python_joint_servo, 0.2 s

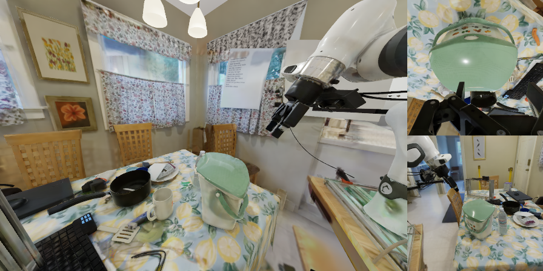R joints 4 -40 10 -166 7 153 3, 409 87 392, 45 5 -89, -11 99 0, 88. Camera 460 522 483, 38 -89 -27, -91 -40 3
arm.servo_j([0.076, -0.701, 0.180, -2.902, 0.116, 2.678, 0.055])
arm.gripper.move(0.088)

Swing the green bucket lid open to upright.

arm.servo_j([0.076, -0.702, 0.180, -2.903, 0.117, 2.679, 0.053])
